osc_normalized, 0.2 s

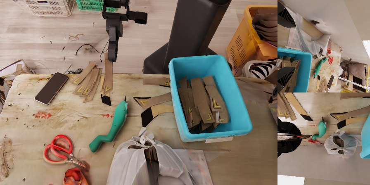R 397 -75 166, 66 62 -43, 29 31 90, 8. L 267 435 319, 75 -32 -57, -41 -91 -2, 94. Camera 609 315 723, -30 -34 -89, -75 67 0

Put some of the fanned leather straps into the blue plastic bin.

[-0.084, 0.244, 0.176, 0.006, 0.002, 0.180, 1.00, 0.000, 0.000, 0.000, 0.000, 0.000, 0.000, -1.00]
